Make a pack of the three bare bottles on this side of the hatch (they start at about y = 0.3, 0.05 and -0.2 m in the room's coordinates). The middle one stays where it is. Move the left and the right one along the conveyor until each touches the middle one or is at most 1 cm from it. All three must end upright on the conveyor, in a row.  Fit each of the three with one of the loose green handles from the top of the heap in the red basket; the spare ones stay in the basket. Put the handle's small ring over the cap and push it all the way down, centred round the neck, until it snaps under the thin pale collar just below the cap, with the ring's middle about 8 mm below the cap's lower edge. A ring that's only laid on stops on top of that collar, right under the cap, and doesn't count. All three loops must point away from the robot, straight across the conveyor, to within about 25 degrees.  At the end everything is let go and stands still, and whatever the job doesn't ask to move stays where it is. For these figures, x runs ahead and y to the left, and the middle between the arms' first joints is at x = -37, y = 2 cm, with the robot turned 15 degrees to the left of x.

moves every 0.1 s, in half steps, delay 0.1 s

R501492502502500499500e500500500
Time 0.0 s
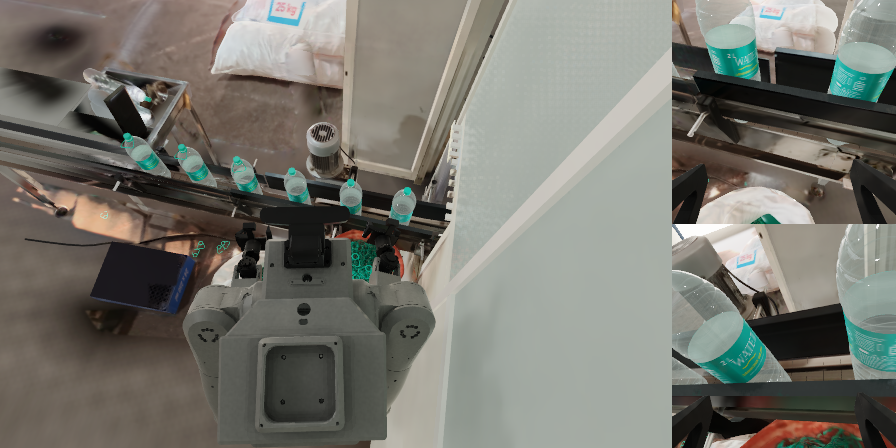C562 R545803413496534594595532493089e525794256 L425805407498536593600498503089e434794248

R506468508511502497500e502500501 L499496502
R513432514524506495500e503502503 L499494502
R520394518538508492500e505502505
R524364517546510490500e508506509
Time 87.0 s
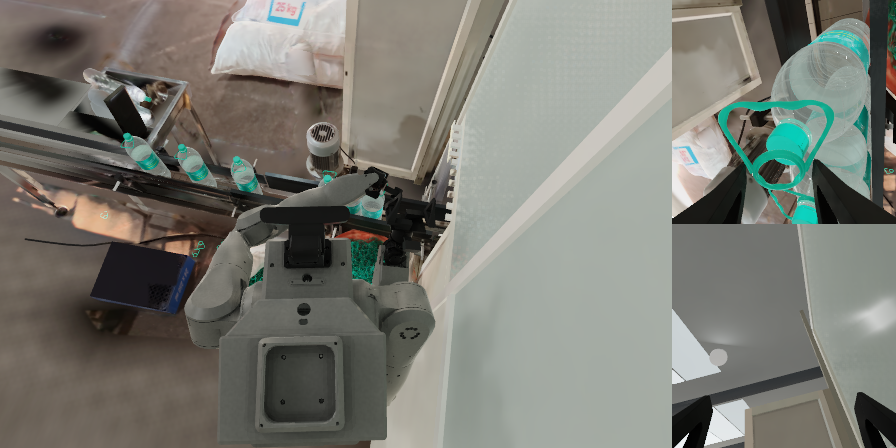C562 R556690373516406530599516497089e531798265 L540778440512587547457547423041e436763379

L501520498
L501518502
L503516505
L502514507489502503490
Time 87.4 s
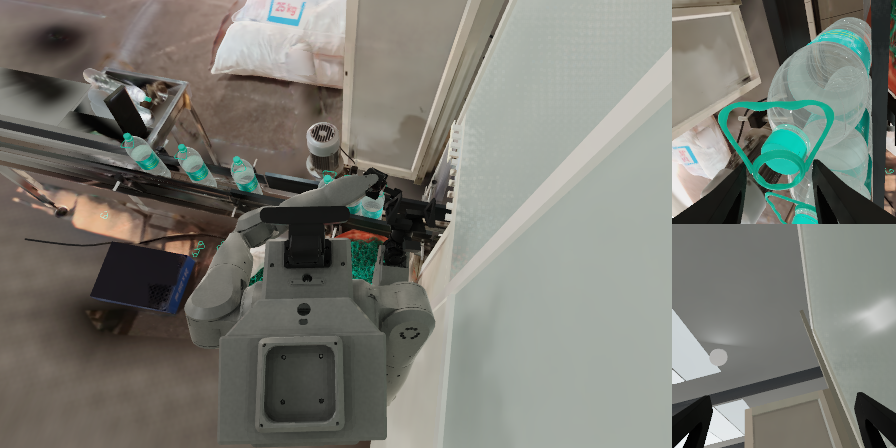C562 R556690373516406530599516497089e531798265 L540781441511587547457547423041e437764379

L502512507480502505490
L502510509471500508490
L503508505464500508490
L503508505464500508490e528450533
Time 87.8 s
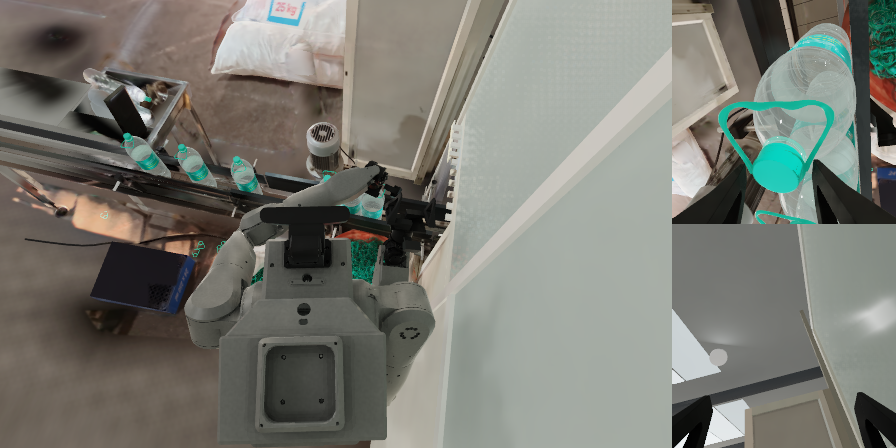C562 R556690373516406530599516497089e531798265 L540784441508595532455532417041e441761380

L503510503464500510490e523444536
L498506508473500509490
L498506506479500507490
L499510504491500504490e499468518
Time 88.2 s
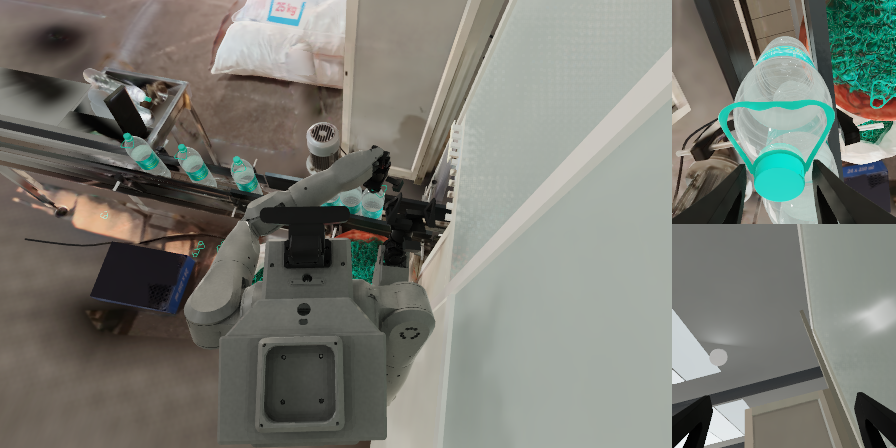C562 R556690373516406530599516497089e531798265 L540785441503600508454509412041e445753386

L499514502e484468520
L494508507
L496502505
L496508499e484478514
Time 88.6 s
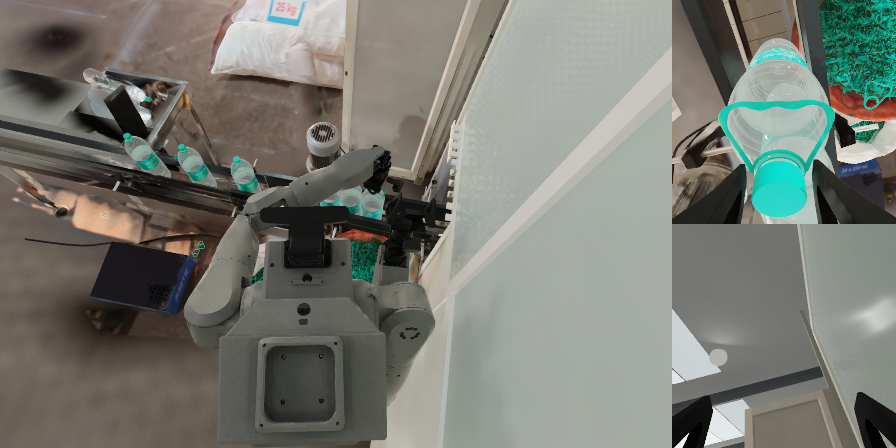C562 R556690373516406530599516497089e531798265 L541787441502600505453505412041e445749388

L496514499e479474517
L493508502
L496506501
L496506501
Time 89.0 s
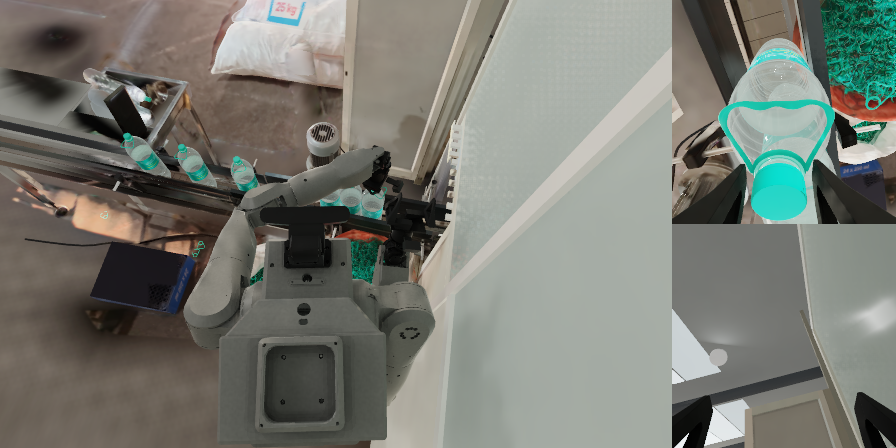C562 R556690373516406530599516497089e531798265 L541788441503600506453506412041e443745390

L496506501
L496506501
L496506501
L498504501
L498504501
L498504499
L498504499
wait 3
L501500502500500500514
L505498504500500500514
L508504502500500500527
L515506500500502500518e503474511
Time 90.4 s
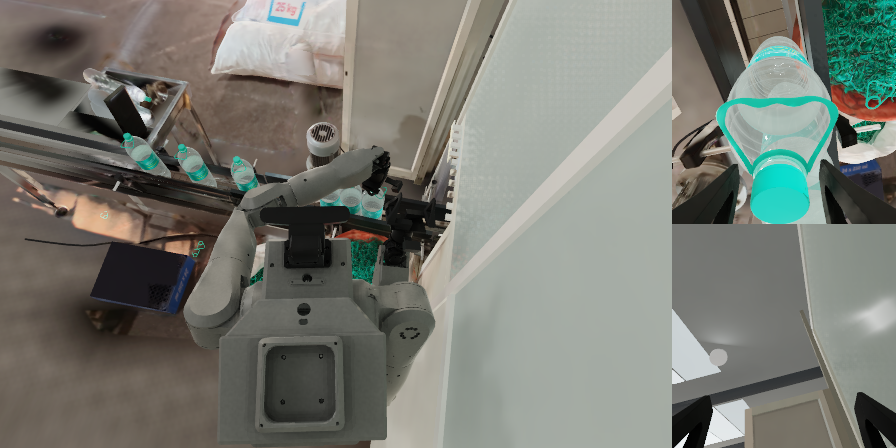C562 R556690373516406530599516497089e531798265 L540789442502600505454506412050e443745390

L526504491501502498514e509470513
L531496488502500501507
L543484489
L551486488
